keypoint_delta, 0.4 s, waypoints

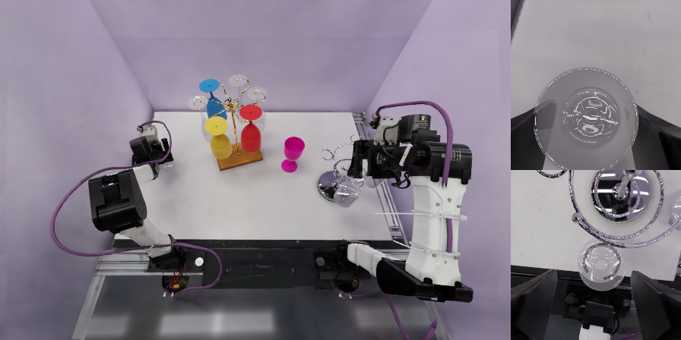R 316 543 318, -10 83 55, 99 8 6, 74. L -426 775 550, -18 51 84, 98 0 21, 68. Camera 858, 0 86 51, 100 0 0

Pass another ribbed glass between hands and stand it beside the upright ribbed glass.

R507528499495500500503502500 L504487483522500504478502495
